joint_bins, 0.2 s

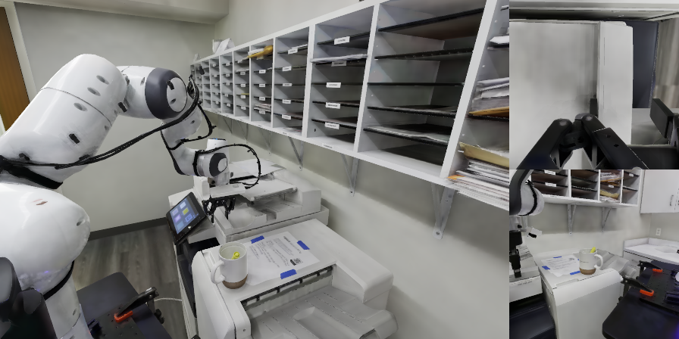R joints 22 45 2 -97 -2 141 -44, 599 277 52, -4 -1 -100, -93 37 3, 58. Camera 11 -466 592, 70 64 -32, 68 -74 0

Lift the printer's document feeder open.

128 128 128 127 128 128 129 168
